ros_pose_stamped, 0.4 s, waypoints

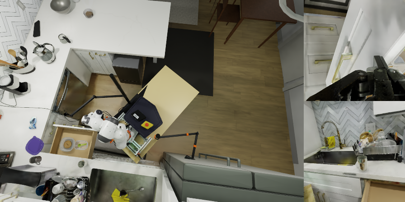R 178 -386 -34, 58 -17 -80, 57 78 24, 0. Camera -145 292 1781, -21 -19 -96, -68 74 0
pose: {position: {x: 0.1782, y: -0.3860, z: -0.0336}, orientation: {x: 0.329, y: 0.889, z: 0.019, w: 0.317}}
gripper: {position: 0.0000}

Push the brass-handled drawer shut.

pose: {position: {x: 0.1825, y: -0.3970, z: -0.0665}, orientation: {x: 0.326, y: 0.890, z: 0.017, w: 0.319}}
gripper: {position: 0.0001}
